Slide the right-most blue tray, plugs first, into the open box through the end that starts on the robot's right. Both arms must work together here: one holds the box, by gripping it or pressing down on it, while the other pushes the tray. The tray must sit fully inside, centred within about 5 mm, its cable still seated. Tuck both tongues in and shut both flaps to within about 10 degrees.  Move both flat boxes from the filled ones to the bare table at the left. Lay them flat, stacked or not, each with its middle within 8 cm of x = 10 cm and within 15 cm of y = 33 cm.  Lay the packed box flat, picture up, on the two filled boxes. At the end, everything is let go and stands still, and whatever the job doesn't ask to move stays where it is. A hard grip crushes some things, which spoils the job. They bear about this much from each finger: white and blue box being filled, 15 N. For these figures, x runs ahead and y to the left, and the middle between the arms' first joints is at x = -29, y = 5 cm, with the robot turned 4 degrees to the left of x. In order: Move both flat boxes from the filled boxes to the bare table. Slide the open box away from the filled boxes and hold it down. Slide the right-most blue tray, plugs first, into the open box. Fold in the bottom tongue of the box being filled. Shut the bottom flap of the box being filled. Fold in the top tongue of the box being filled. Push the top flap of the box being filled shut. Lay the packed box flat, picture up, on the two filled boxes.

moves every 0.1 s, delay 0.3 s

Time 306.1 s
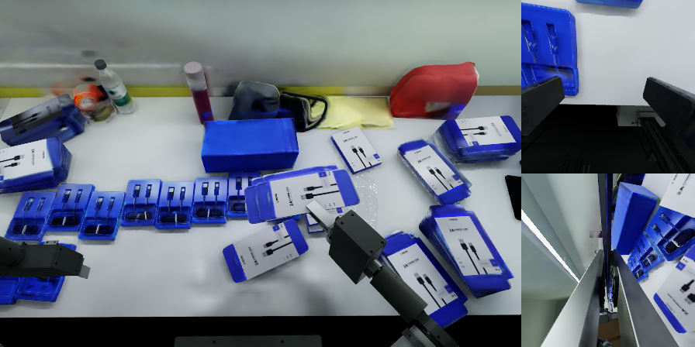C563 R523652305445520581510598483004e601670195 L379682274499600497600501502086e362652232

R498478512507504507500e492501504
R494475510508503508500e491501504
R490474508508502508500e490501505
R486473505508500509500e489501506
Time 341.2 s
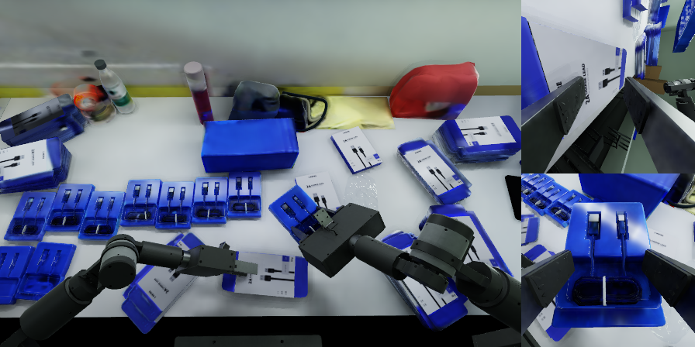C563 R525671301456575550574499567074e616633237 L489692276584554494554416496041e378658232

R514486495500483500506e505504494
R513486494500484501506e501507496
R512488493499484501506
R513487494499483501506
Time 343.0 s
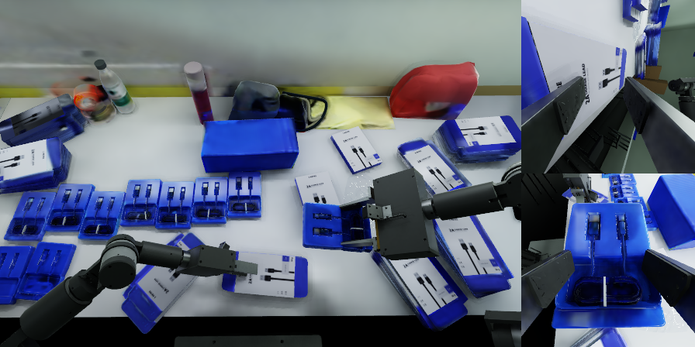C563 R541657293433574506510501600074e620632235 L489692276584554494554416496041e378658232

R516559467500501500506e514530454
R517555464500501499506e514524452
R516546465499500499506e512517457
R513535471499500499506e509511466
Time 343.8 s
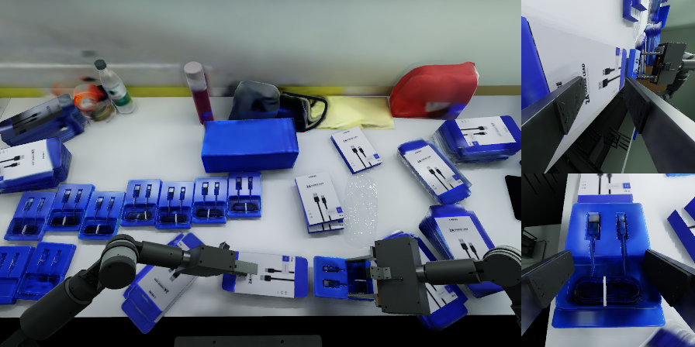C563 R552695271433574506510501600074e628650206 L489692276584554494554416496041e378658232

R500500500500500500506
R500500500500500500506
R500500500500500500506
R500500500500500500506 L501501500
R500500500500500500506
R500500500500500500506
R500500500500500500506
R500500500500500500506
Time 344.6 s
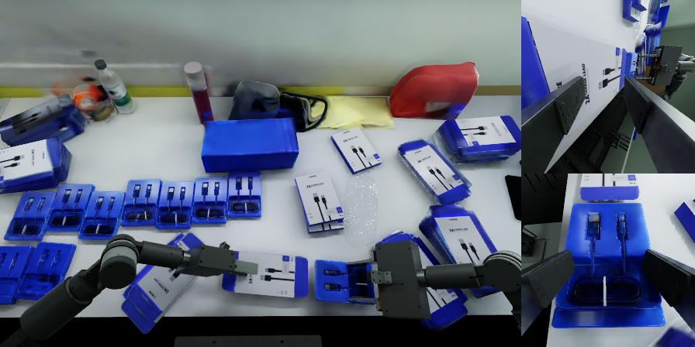C563 R552697269433574506509501600074e629651204 L490692276584554494553416496041e378658232

R497504503500500497506
R493508506500500495506
R493508506500499495506
R494504503500499497506
R494501502500500499506
R490500501500500500506
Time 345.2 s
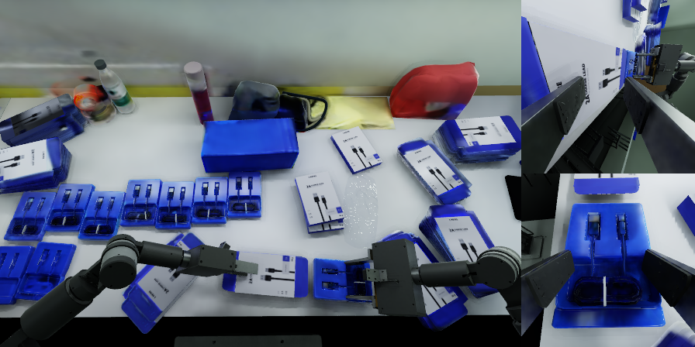C563 R551699271438578506509500600074e627651207 L490692276584554494553416496041e378658232

R487500501500500500506
R491500501500500500506
R492500500500500501506
R491499500500500503506
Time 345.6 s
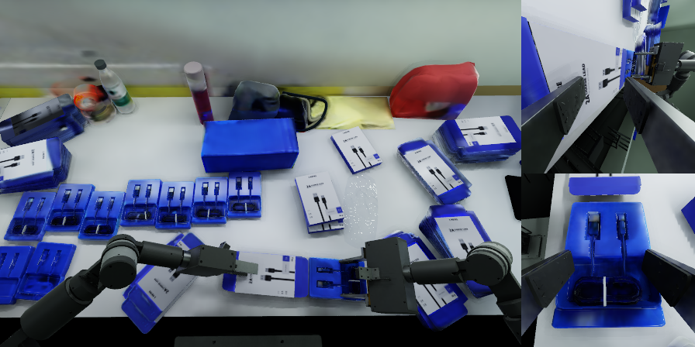C563 R547699272438579505509501600074e626651209 L490692276584554494553416496041e378658232

R490500501500500504506
R490500501500500504506
R491500500500500502506
R492501500500500501506
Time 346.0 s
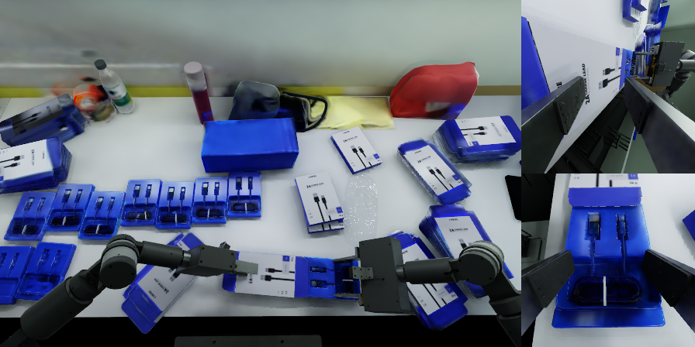C563 R544699272436577505509501600074e624652210 L490692276584554494553416496041e378658232

R492501501500500501506
R492500501500500500506
R492500500500500500506
R492500500500500500506
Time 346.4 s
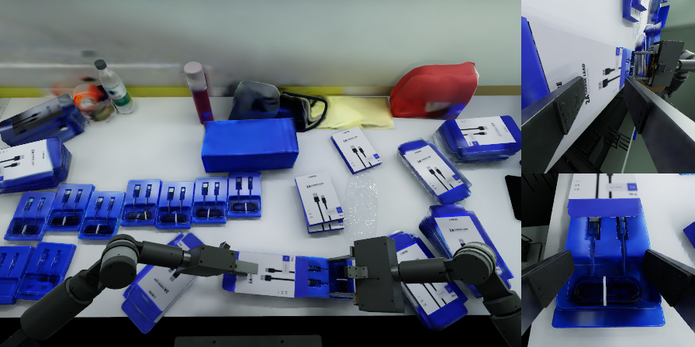C563 R540699273434575506509501600074e622653210 L490692276584554494553416496041e378658232

R489500501500500500506
R487500502500500500506
R486500501500500500506
R487500501500500500506
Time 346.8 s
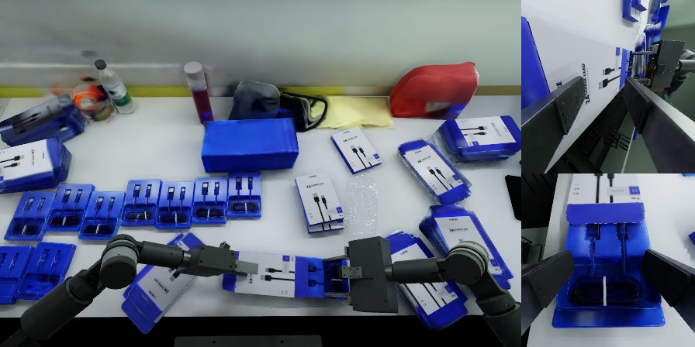C563 R536700273434575505510501600074e620654212 L490692276584554494553416496041e378658232

R489500501500500500506
R490500501500499500506
R490500501500499500506
R493500500500500500506
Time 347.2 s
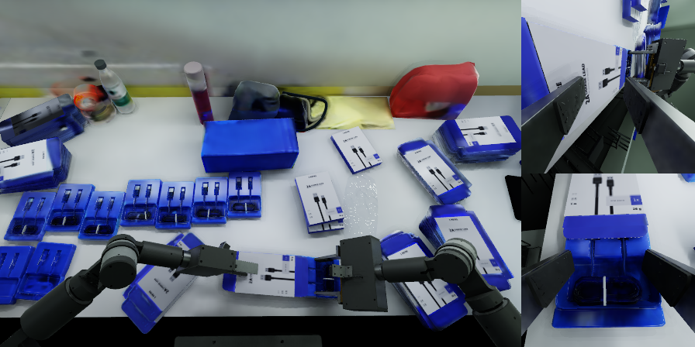C563 R531700273434575506510501600074e618655214 L490692276584554494553416496041e378658232

R498500500500500500506
R500500500500500500506
R500500500500500500506
R500500500500500500506
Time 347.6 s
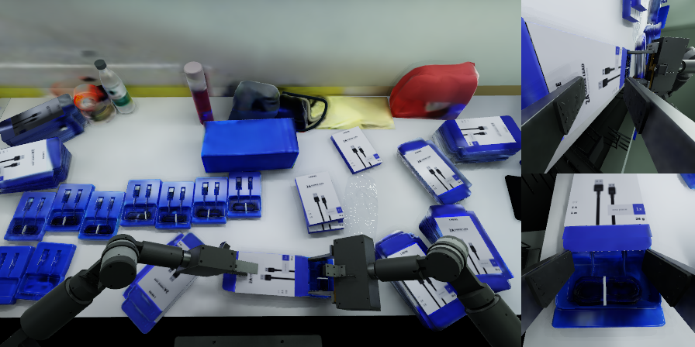C563 R528700274434575505509501600074e616655215 L490692276584554494553416496041e378658232

R500500500500500500485
R500500500500500500485
R500500500500500500494
hold
hold
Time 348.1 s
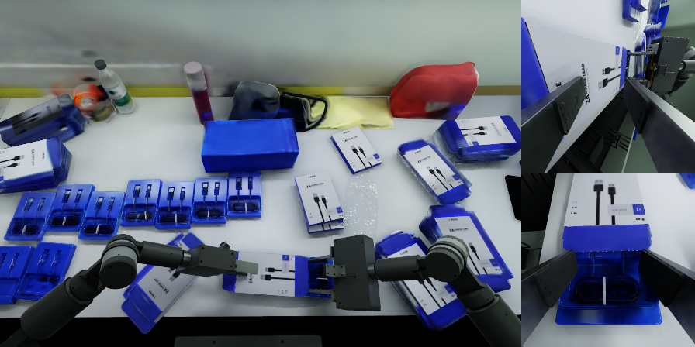C563 R528700274434575505509501600064e616655215 L490692276584554494553416496041e378658232

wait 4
R508489499501500505500
R516478498501500510500
R520480499501501513500
R520485498501500515500
R520487497500500515500
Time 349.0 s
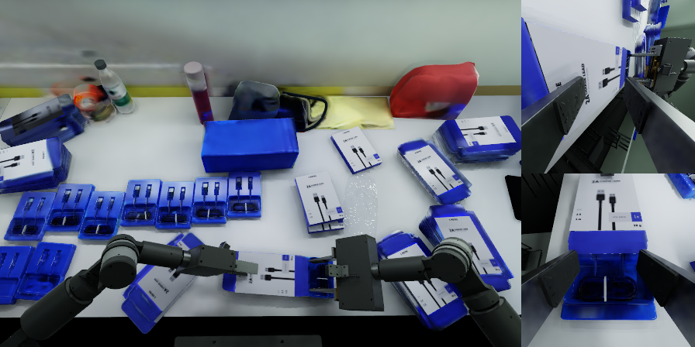C563 R530696274430571506508500600062e618655213 L490692276584554494553416496041e378658232

R520486498500501515500
R511492499481513510525
R503499499461523506525
R501500500457525504507
